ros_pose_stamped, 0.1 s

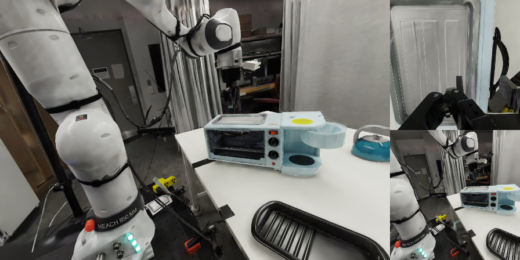R 489 82 266, 0 1 -100, -84 -54 0, 51. Camera 62 -427 426, 40 86 -32, 87 -46 -16
pose: {position: {x: 0.4886, y: 0.0819, z: 0.2663}, orientation: {x: -0.877, y: 0.481, z: 0.001, w: 0.002}}
gripper: {position: 0.0507}

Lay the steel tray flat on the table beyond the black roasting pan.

pose: {position: {x: 0.4915, y: 0.0838, z: 0.2364}, orientation: {x: -0.877, y: 0.481, z: 0.001, w: -0.002}}
gripper: {position: 0.0287}
